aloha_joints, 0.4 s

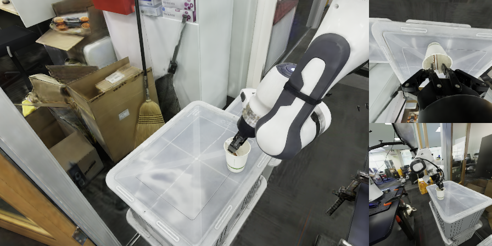R joints -15 38 8 -136 8 192 -17, 548 -74 111, 32 0 -95, 2 100 1, 34. Camera 355 402 711, 47 -55 -69, -80 -59 -7
[-0.265, 0.667, 0.134, -2.370, 0.141, 3.358, -0.304, 0.38]

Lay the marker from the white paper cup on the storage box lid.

[-0.236, 0.708, 0.109, -2.335, 0.151, 3.368, -0.303, 0.38]
